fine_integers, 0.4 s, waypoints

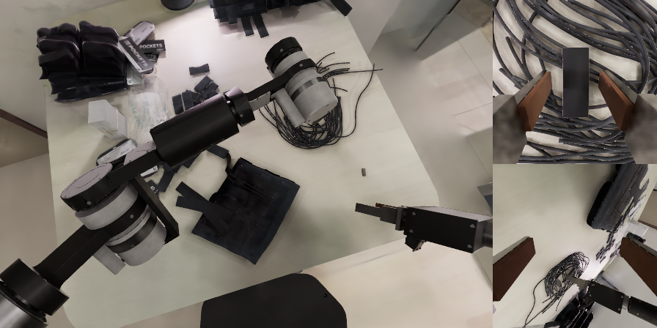R 376 -170 110, 27 69 -67, -11 72 69, 73. L 643 -62 22, 22 -26 -94, -79 -61 -1, 41. Camera 313 42 640, 27 7 -96, 4 -100 -6
37613,-17042,11047,75,26299,10817,7319,64284,-6162,2218,26577,-13023,4744,4089

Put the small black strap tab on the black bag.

37629,-17038,11058,67,26302,10812,7400,64285,-6153,1848,26571,-13039,4753,4093
